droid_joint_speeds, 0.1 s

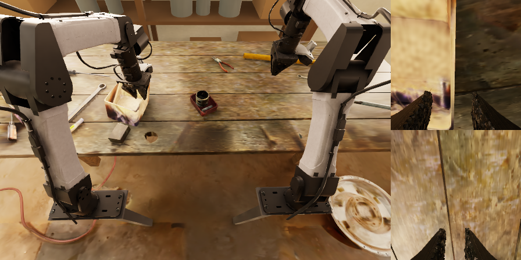R joints -2 132 133 -91 0 93, 440 -321 138, 0 0 -100, -100 10 0, 18. L joints -17 119 98 -72 0 -5, 370 195 83, -4 1 -100, -22 -97 0, 36. Camera -89 0 555, 54 -2 -84, -2 -100 1

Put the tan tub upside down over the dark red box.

[0.00, 0.00, 0.00, 0.00, 0.00, 0.00, 0.81, 0.02, 0.04, -0.07, 0.12, 0.01, 0.02, 0.62]
